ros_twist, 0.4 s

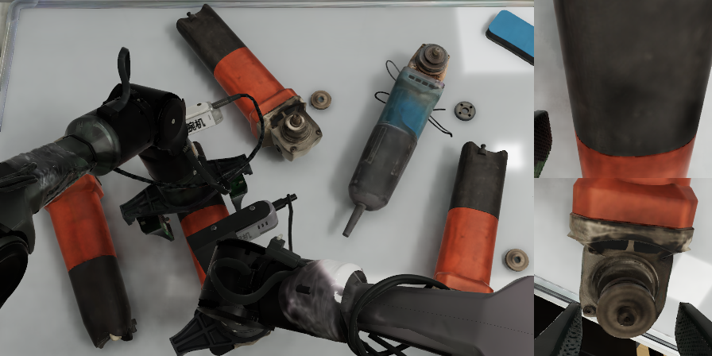R 133 32 117, 4 1 -100, 46 -89 1, 50. L 276 94 61, -17 -17 -97, 37 -92 9, 87. Camera 3 2 886, 37 1 -93, -1 -100 -1

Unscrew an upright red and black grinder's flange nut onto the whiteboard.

right_twist: {linear: {x: -0.001, y: -0.002, z: 0.002}, angular: {x: 0.00, y: 0.00, z: 0.00}}
right_gripper: {position: 0.050}
left_twist: {linear: {x: -0.002, y: -0.003, z: -0.009}, angular: {x: 0.01, y: 0.01, z: 0.00}}
left_gripper: {position: 0.078}
